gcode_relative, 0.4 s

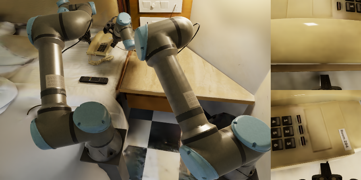R 731 387 271, 42 41 -81, 90 -33 29, 0. L 752 576 259, -5 -37 -93, -99 13 0, 0. Camera -328 2 1023, 65 17 -74, 17 -98 -8

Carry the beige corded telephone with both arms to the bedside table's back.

T1 G91 G1 X0.4 Y5.4 Z0.4 A0.0 B0.0 C0.3 S0.0
T2 G91 G1 X0.4 Y-5.0 Z-0.1 A0.0 B0.0 C0.0 S0.2
